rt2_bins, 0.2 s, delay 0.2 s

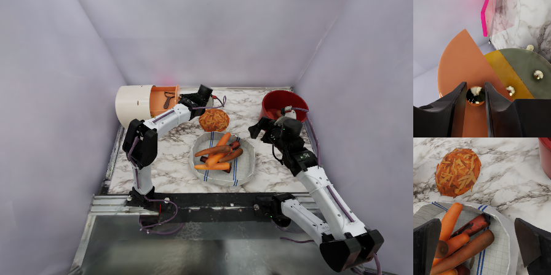R 301 -197 230, 87 26 -41, 11 -93 -36, 90. L 484 180 210, 81 36 -47, -49 -5 -87, 22. Camera -110 16 853, 49 3 -87, 7 -100 0

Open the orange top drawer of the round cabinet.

0 128 128 128 128 128 128 0 128 128 127 128 128 128 157
